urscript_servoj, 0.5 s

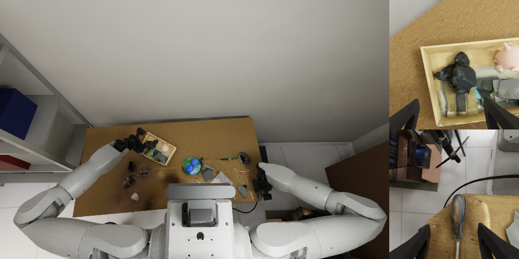R joints -47 -79 92 117 29 50 77, 238 -394 68, -44 -17 -88, -9 99 -14, 51. L joints 41 75 -70 -106 66 34 4, 545 322 134, 45 -33 -83, -60 -80 0, 69. Camera 67 21 1315, 43 -2 -90, -3 -100 1
servoj([-0.8230, -1.3739, 1.5971, 2.0422, 0.5075, 0.8686, 1.3464]) # right
rq_move(111) # right
servoj([0.7209, 1.3069, -1.2171, -1.8490, 1.1580, 0.5918, 0.0634]) # left
rq_move(59) # left

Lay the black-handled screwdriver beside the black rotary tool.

servoj([-0.7606, -1.3336, 1.6217, 1.9760, 0.6466, 0.8544, 1.2343]) # right
rq_move(147) # right
rq_move(58) # left
